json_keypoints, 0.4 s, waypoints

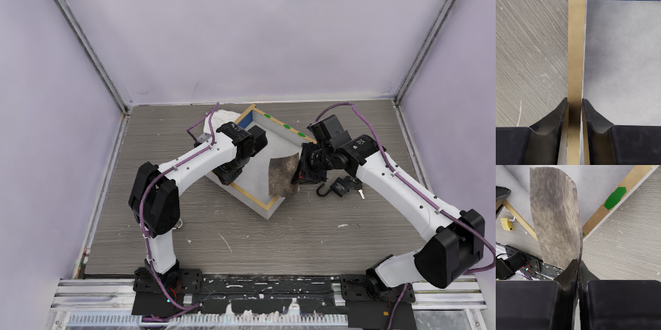R 252 -70 196, 31 48 -82, 2 -87 -50, 2. L 289 146 127, 25 47 -85, 82 -57 -7, 14. Camera -167 8 939, 53 7 -85, 4 -100 -5
{"right": {"points": [214.2, -127.1, 294.5, 251.4, -59.8, 201.7, 251.9, -79.3, 190.5]}, "left": {"points": [258.6, 89.9, 228.7, 302.9, 136.4, 125.9, 274.7, 155.8, 128.2]}}

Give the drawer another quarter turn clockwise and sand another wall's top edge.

{"right": {"points": [214.2, -127.2, 294.5, 251.4, -60.9, 201.2, 251.9, -78.2, 191.2]}, "left": {"points": [270.0, 117.1, 229.5, 324.2, 149.1, 126.8, 312.1, 165.0, 127.3]}}
